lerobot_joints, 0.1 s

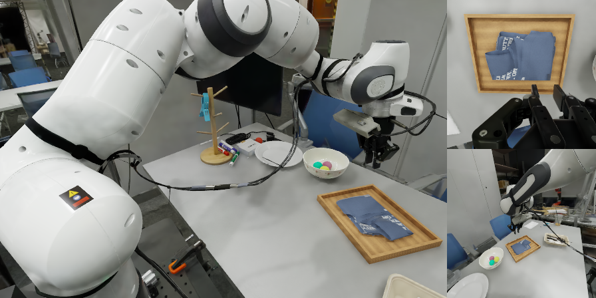R joints 22 50 -32 -79 26 128 8, 759 -31 202, 10 -6 -99, 37 93 -2, 29. Camera 61 -300 631, 46 74 -50, 83 -56 -7
{"j1.pos": 22.0, "j2.pos": 50.5, "j3.pos": -32.1, "j4.pos": -78.8, "j5.pos": 26.1, "j6.pos": 127.7, "j7.pos": 7.7, "grip.pos": 32}

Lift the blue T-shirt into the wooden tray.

{"done": true}
